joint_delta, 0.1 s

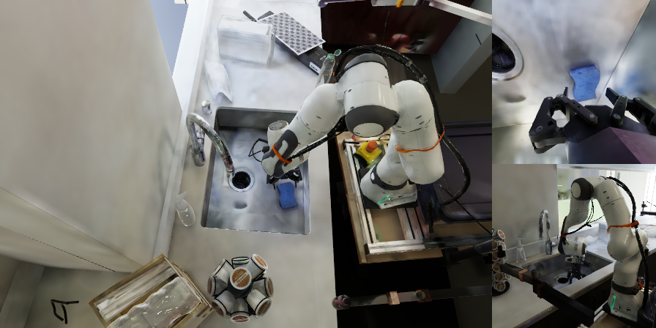R joints 0 31 -10 -142 50 151 -146, 362 -44 -117, -16 32 -93, -99 0 16, 89. Camera 555 485 1162, -2 -45 -89, -100 3 0

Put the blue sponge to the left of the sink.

R489562536522539537478500
